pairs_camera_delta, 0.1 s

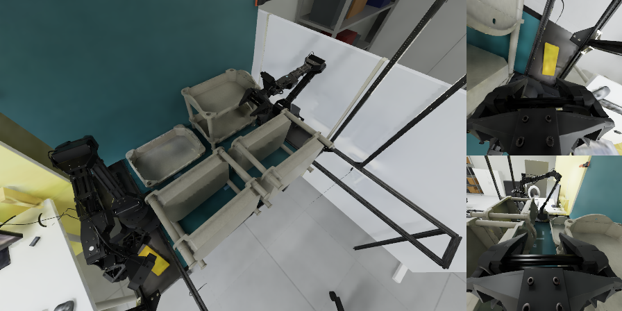R 60 -215 810, -77 59 -23, -63 -68 37, 74. L -334 351 627, 3 48 87, -43 79 -42, 73. Camera 867, 0 -56 -83

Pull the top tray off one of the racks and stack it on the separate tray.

R: position x=-3 y=-7 z=-7 rotation rx=+1.7 ry=+1.5 rz=-0.5 | L: position x=+6 y=-24 z=-25 rotation rx=+0.5 ry=+0.0 rz=-3.0 grip=+1
